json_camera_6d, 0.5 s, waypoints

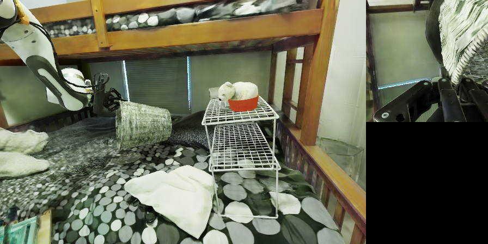R -314 -110 1010, 74 3 67, -20 97 17, 11. Camera 553, -6 -95 -29
{"arm": {"position": [-0.314, -0.110, 1.010], "rotation": [0.640, 0.258, -0.724, -0.197, 0.965, 0.170], "gripper": 0.011}}

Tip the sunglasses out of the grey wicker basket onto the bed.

{"arm": {"position": [-0.391, -0.160, 0.988], "rotation": [0.512, 0.392, -0.764, -0.619, 0.785, -0.012], "gripper": 0.000}}
